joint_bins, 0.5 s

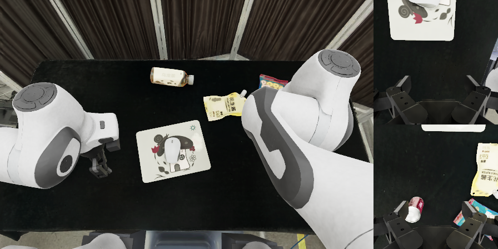R joints -28 -23 29 -152 15 131 -162, 399 -250 210, 1 1 -100, 96 28 1, 85. L joints -13 -37 13 -167 7 126 21, 293 238 191, -7 -4 -100, -95 -29 8, 85. Camera 148 -11 845, 37 2 -93, 5 -100 0

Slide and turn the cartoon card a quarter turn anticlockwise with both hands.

150 127 98 127 113 125 132 254 128 127 128 127 128 128 128 255
